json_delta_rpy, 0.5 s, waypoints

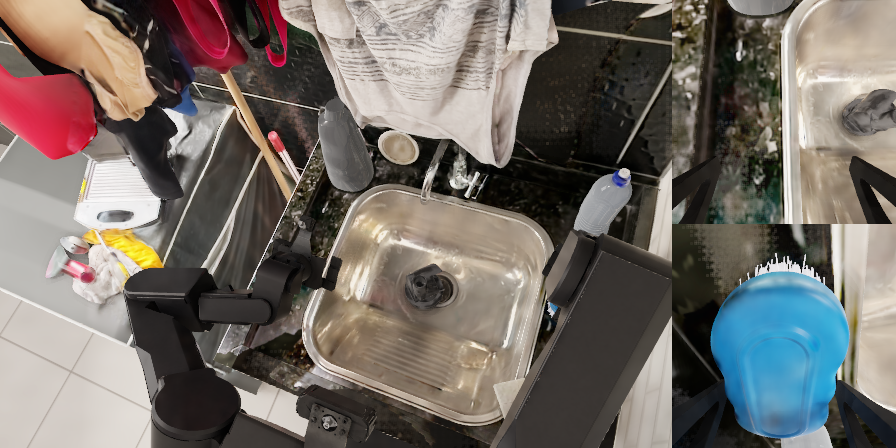R 498 -278 33, 16 -5 -99, 23 97 -1, 84. L 375 228 66, 59 -1 -80, -2 -100 0, 99. Camera 90 -139 1029, 34 33 -88, 37 -91 -19

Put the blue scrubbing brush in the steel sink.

{"right": {"position": {"x": -2.6, "y": 1.4, "z": -5.6}, "rotation": {"roll": 0.4, "pitch": 0.8, "yaw": 0.4}, "grip": 0.85}}
